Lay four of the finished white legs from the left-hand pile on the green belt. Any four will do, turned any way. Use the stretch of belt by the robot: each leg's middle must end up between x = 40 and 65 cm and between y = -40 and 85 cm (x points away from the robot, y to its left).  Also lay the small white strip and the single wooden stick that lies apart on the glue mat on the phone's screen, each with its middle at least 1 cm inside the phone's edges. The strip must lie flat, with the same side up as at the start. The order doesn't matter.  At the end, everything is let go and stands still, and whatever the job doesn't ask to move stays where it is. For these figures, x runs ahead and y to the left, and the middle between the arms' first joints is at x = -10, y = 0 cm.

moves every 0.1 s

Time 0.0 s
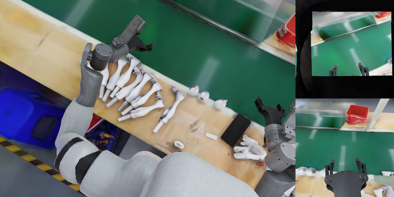C579 R619692284531558575592500461072e577683163 L498693354558558557569503427072e429682248

L505504489498499502471
L510508479496498504471
L516510471495499505482
L516511470494499505500
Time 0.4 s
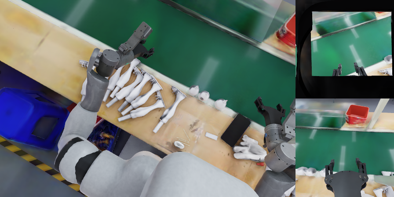C579 R619692284531558575592500461072e577683163 L502697346553565555571503429044e430683247

L517511469494498505500
L517510469494498505500
L516512468493499506500e453469531
L511516465492498510500e461471535
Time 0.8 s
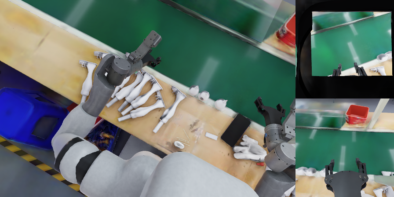C579 R619692284531558575592500461072e577683163 L508699337550569553572501431044e426680249

L514520457490497511500e478479530
L515520455490497511500e493489524
L516519455491498510500e506499518
L516517457492498509500
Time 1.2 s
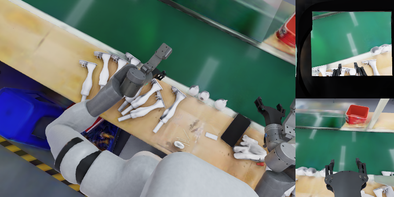C579 R619692284531558575592500461072e577683163 L513706322538580546576502434044e423676257

L518513462493499507500
L519509468493499504500e512501518
L517509471494498504500e483457570
L514510473495499506500
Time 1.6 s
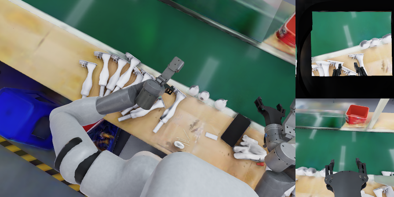C579 R619692284531558575592500461072e577683163 L522711307533587537577497437044e427671270

L507511477496499508500e503425590
L509511477496498507500e524436571
L510509479497498507500e533451553
L509507483498500506500
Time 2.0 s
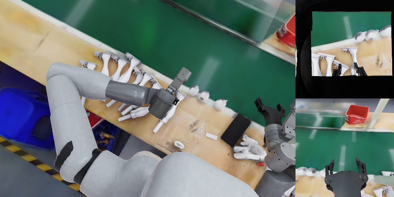C579 R619692284531558575592500461072e577683163 L525716296524592530580499439044e433649296

L509504488498500503500
L505503494
L504503494499499501500e513489509
L504503492498499502500e515488510
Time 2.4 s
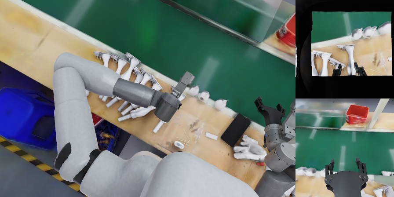C579 R619692284531558575592500461072e577683163 L528717291521594527580499440044e440645301

L505502493
L504502495499500501500
L503503494e512491507
L503502495499499501500e513488508
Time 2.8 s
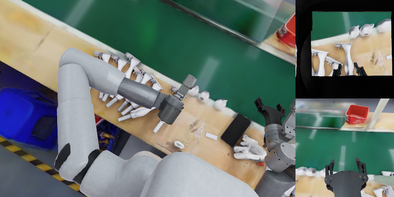C579 R619692284531558575592500461072e577683163 L529718288520595525580499441044e445643303

L503501496
L503502496499499501500
L501501498e507494504
L501500500e504493503
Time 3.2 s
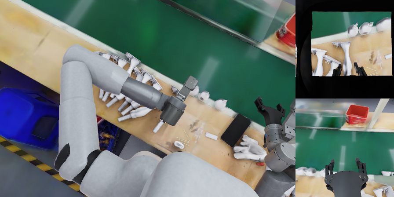C579 R619692284531558575592500461072e577683163 L530719287519595524581499441044e448641304

L501499502
hold
hold
L500511500500501500500
L500521499
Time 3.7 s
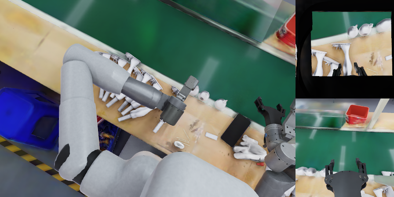C579 R619692284531558575592500461072e577683163 L531721288519595525581499441044e448641305

L498529497500502501500
L498531497e506504500
L497531497499502501500e507502500
L498528499
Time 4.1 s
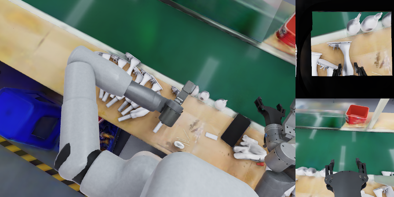C579 R619692284531558575592500461072e577683163 L530733287520595524579499439044e450643304

L498523500
L498520498
L499511499500501500460
L499505498500501500460e503498501
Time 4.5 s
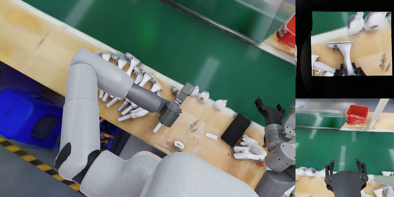C579 R619692284531558575592500461072e577683163 L530739287520595524578499438029e452645303

L499501498500500500470e503497502
L499501499500500501473
L499501499500500501473
L499501499500500500473
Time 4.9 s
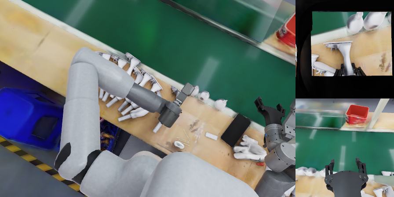C579 R619692284531558575592500461072e577683163 L530739287520595524578500438028e452644304

L499492499
L499483499
L501470501
L503462502
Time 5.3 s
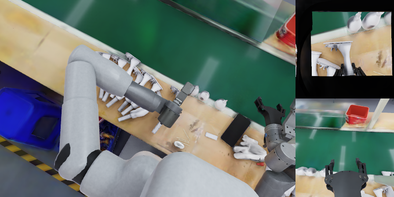C579 R619692284531558575592500461072e577683163 L529732286519595524579500438028e451641305

L504459503
L504459503
L503474503e500483505
L503490502e502489503
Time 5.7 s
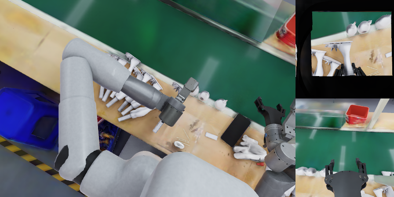C579 R619692284531558575592500461072e577683163 L530720286519595524579499438028e450635306

L501498502
L501498500
L502498500
L501498500
hold
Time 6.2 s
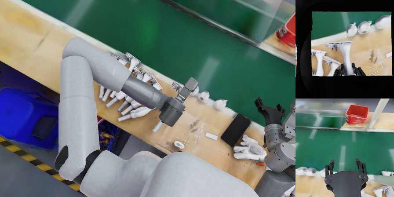C579 R619692284531558575592500461072e577683163 L530719286520595524578499438028e449634307

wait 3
L495500512
L490500523
L491501533
L496501535
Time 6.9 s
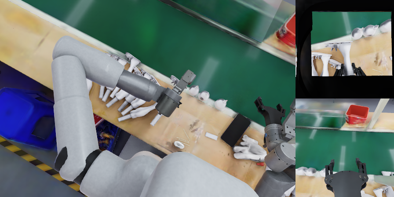C579 R619692284531558575592500461072e577683163 L527720295520595524578499438028e444632306

L501501536
L506500536
L510500536
L513501535
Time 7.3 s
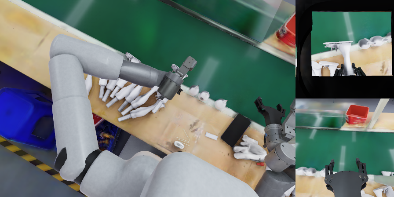C579 R619692284531558575592500461072e577683163 L530720309520595524578499438028e444630306

L515501533
L516501532
L518500532e514509501
L518500532e514512500
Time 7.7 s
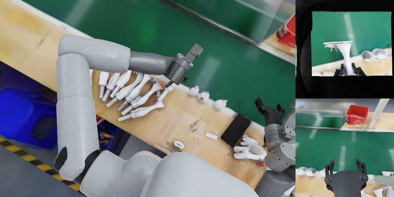C579 R619692284531558575592500461072e577683163 L537720322520595524578500438028e450631307

L517503530
L517503529
L517502530
L518501532e521511499
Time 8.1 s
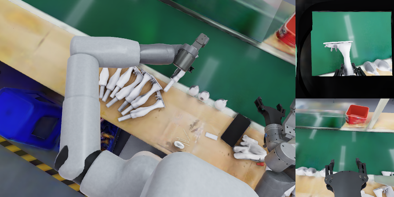C579 R619692284531558575592500461072e577683163 L544721334520595524578500438028e457633308

L518501532e522513498
L518504528
L517504529
L516504530
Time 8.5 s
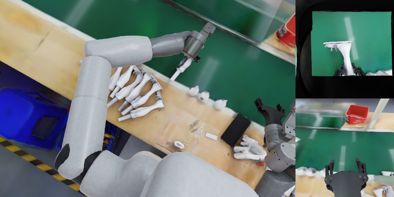C579 R619692284531558575592500461072e577683163 L552722346520595524578499438028e467636307

L515509529
L514516527e533510491
L508523518e528513490
L504525508
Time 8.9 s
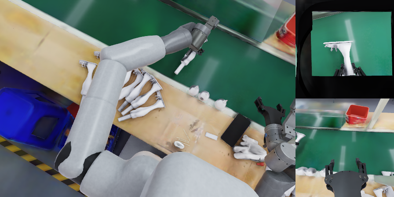C579 R619692284531558575592500461072e577683163 L557728355521595525578499438028e478639304

L501523504
L499514502
L498512500
L499512500
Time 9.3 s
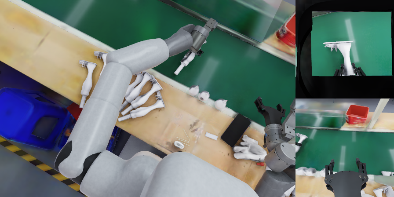C579 R619692284531558575592500461072e577683163 L558733356520595525578499438028e482641302

L499513499
L499511499
L499510500
L499510500
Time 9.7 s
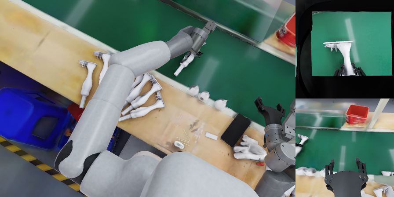C579 R619692284531558575592500461072e577683163 L558737356520595524578499438028e484642301

L499509499
L498509499
L498506499499500501519
L499503499499500501519
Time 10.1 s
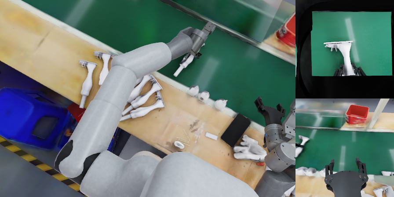C579 R619692284531558575592500461072e577683163 L558739356520595524579499438036e486643300

L499502500500500500516
L499502500
L499502499
L499502499
L499501499
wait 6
L500485500
